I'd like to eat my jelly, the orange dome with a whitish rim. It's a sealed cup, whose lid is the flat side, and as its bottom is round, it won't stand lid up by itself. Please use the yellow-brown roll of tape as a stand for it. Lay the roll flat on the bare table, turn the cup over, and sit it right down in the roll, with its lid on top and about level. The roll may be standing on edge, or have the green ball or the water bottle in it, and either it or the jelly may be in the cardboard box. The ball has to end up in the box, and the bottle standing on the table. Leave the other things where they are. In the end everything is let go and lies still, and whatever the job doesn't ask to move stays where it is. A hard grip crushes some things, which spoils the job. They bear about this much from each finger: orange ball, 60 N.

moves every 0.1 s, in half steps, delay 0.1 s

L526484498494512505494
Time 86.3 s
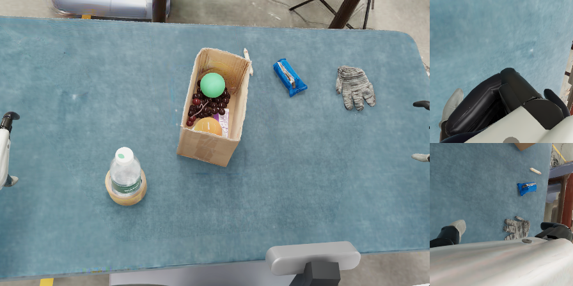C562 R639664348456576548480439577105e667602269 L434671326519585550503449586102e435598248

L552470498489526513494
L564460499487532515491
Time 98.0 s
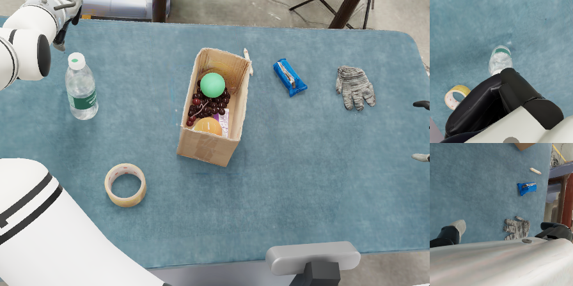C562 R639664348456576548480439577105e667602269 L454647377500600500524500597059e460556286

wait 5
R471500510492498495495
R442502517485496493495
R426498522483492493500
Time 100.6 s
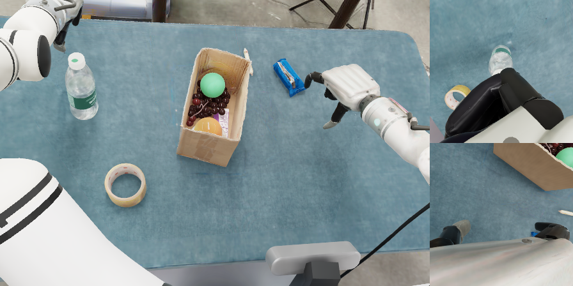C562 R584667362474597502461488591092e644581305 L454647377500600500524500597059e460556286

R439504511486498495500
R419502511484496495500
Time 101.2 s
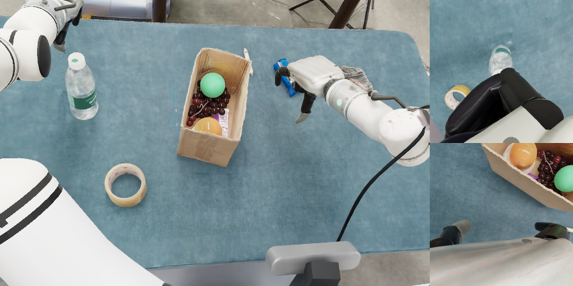C562 R568669364481597489461503592092e626576314 L454647377500600500524500597059e460556286

R446502504490498497500
R446504502490498499500
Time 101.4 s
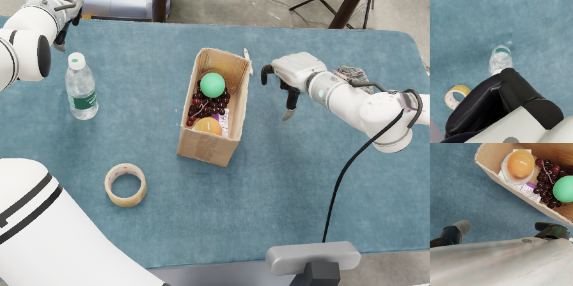C562 R560669365482597484460508591092e619574315 L454647377500600500524500597059e460556286

R440510503486502495500
R420506501486500495500
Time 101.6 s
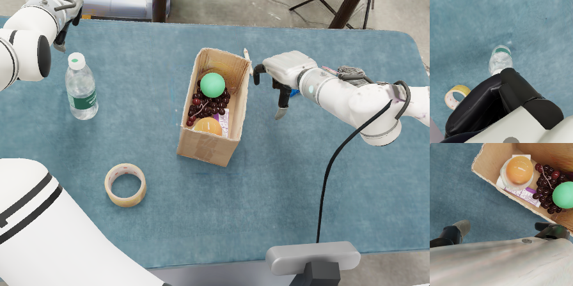C562 R556670365484597480461512591092e614574316 L454647377500600500524500597059e460556286

R446502500490498497500
R448506500490500499500
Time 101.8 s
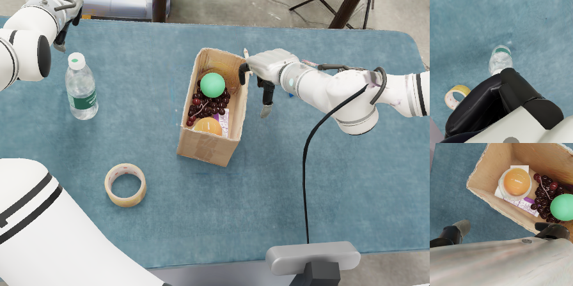C562 R548670365485596476460517590092e606573317 L454647377500600500524500597059e460556286

R440510503486502497500
R420510497484500497500
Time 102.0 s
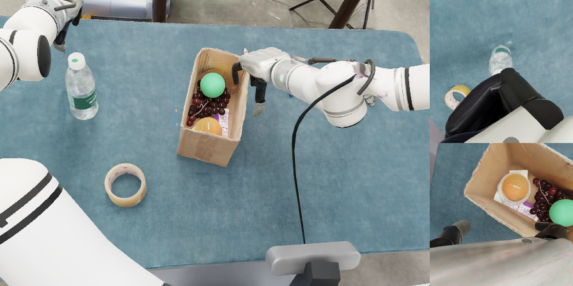C562 R544671366487595472461521590092e601573316 L454647377500600500524500597059e460556286

R446506498490502499500
R462528499494502502500
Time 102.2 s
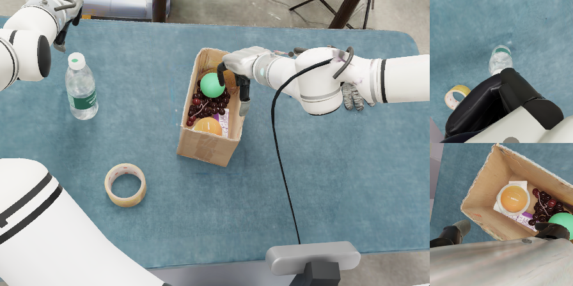C562 R537672366488594468461525589092e594574316 L454647377500600500524500597059e460556286

R472552500494502498500
R468560495492500497500
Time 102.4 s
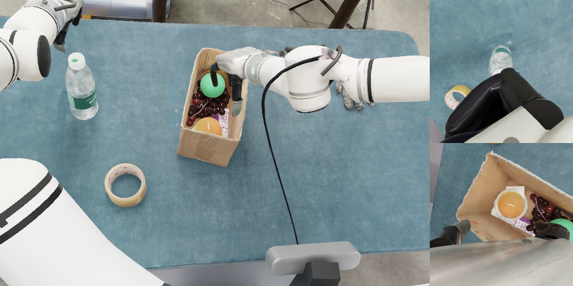C562 R534675366488593466462527589092e591577316 L454647377500600500524500597059e460556286

R478536494
R492528497
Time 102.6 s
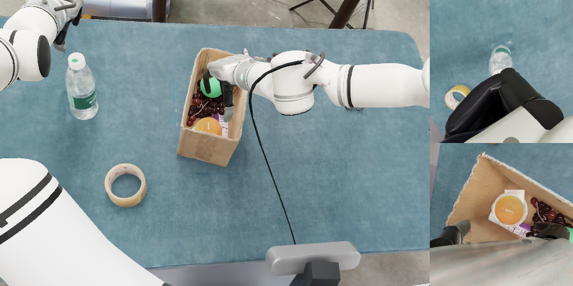C562 R531680365488593464462529588092e587581316 L454647377500600500524500597059e460556286

R498530500
R500536500
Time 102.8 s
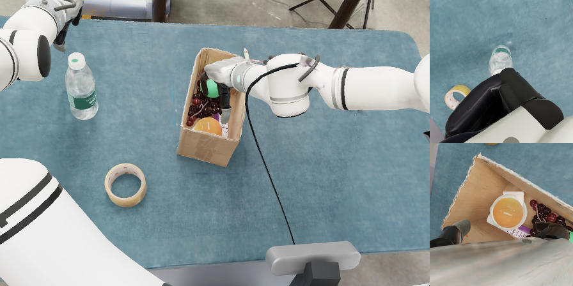C562 R530682365488592464462529588092e586583316 L454647377500600500524500597059e460556286

R502530500
R502524500
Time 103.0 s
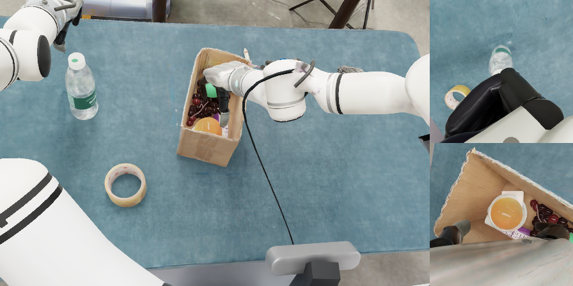C562 R530686365488592464462530588091e586586317 L454647377500600500524500597059e460556286

R502518500
R500516500
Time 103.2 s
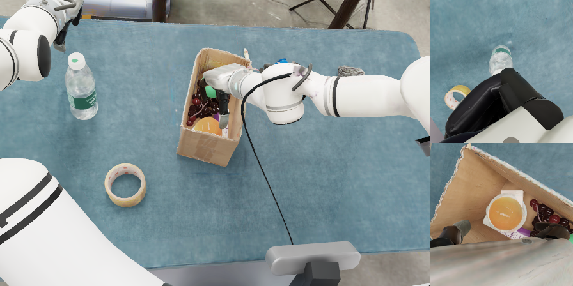C562 R530688365488592464462530588091e585587317 L454647377500600500524500597059e460556286

R500516500
R500518500
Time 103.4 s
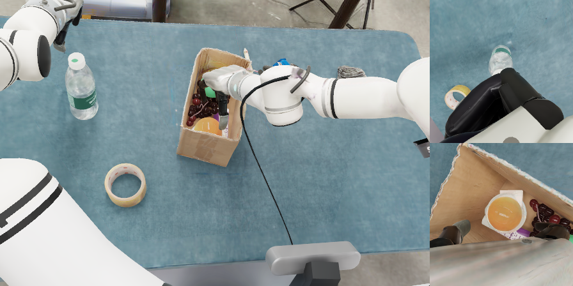C562 R530689365488592464462530588091e585589317 L454647377500600500524500597059e460556286

R502516500
R502510500
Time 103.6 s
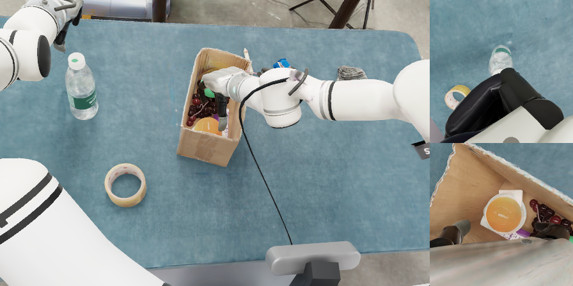C562 R530691365488592464462530588091e585590317 L454647377500600500524500597059e460556286

hold
hold
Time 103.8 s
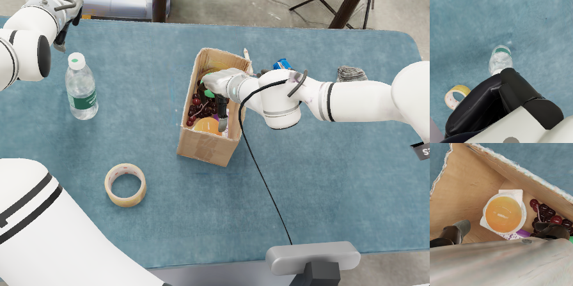C562 R530691365488592464462530588091e585590317 L454647377500600500524500597059e460556286

hold
R500512496
R498524494
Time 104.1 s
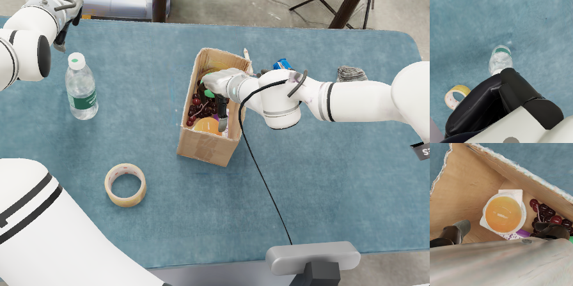C562 R530692366488592464462529588091e585591317 L454647377500600500524500597059e460556286

R499536490
R497540490
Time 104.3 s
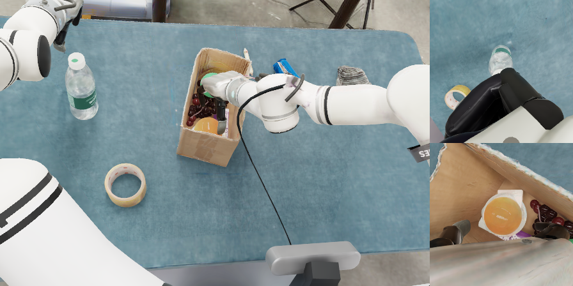C562 R530693365488592464462529588091e584592317 L454647377500600500524500597059e460556286

R497536490
R499530490
